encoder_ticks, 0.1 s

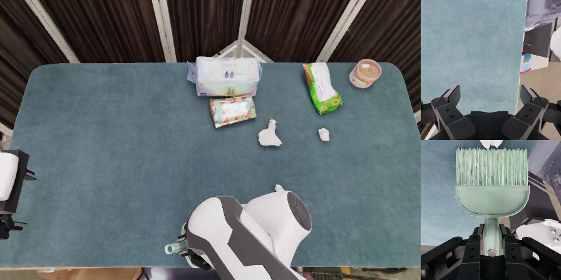R joints 23 -14 14 -166 81 138 -2, 234 36 132, -16 64 -75, -97 -25 0, 20. L joints 7 -42 8 -154 5 111 53, 310 338 305, -2 -1 -100, -100 -4 2, 85. Camera 225 -22 843, 38 0 -93, 1 -100 1
2309,1883,2209,160,2964,3619,2022,20,2126,1573,2140,300,2110,3311,2655,85

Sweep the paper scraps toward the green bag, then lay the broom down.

2237,1879,2141,158,2812,3546,1989,0,2126,1573,2140,300,2110,3311,2655,85
